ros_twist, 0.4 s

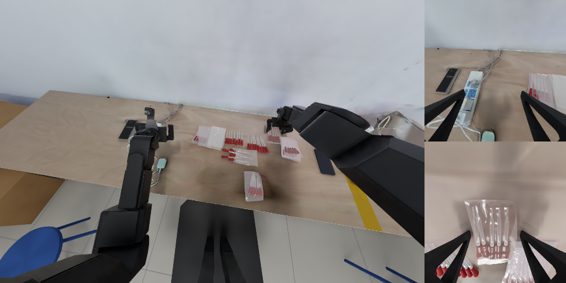R 651 -362 15, 0 0 -100, -15 -99 1, 89. L 551 274 198, 84 9 -54, 3 -99 -13, 99. Base. Camera 219 25 639, 50 1 -87, 1 -100 -1

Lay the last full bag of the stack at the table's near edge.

right_twist: {linear: {x: 0.000, y: 0.000, z: 0.000}, angular: {x: 0.00, y: 0.00, z: 0.00}}
right_gripper: {position: 0.074}
left_twist: {linear: {x: 0.000, y: 0.002, z: 0.001}, angular: {x: 0.00, y: 0.00, z: 0.00}}
left_gripper: {position: 0.099}
cmd_vel: {linear: {x: 0.000, y: 0.000}, angular: {z: 0.000}}
